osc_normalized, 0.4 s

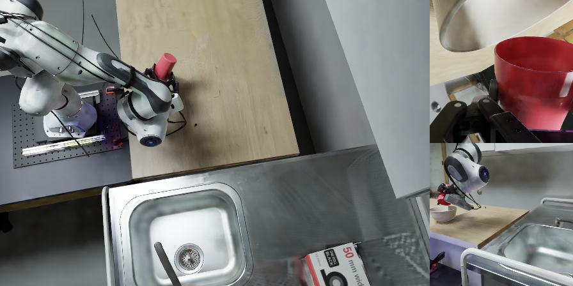R 391 22 139, 19 92 -34, -80 35 49, 67. Camera 456 -682 1342, 6 30 -95, 98 -19 0

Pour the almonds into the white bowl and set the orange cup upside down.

[-0.003, 0.001, 0.001, 0.003, 0.004, -0.001, 0.38]
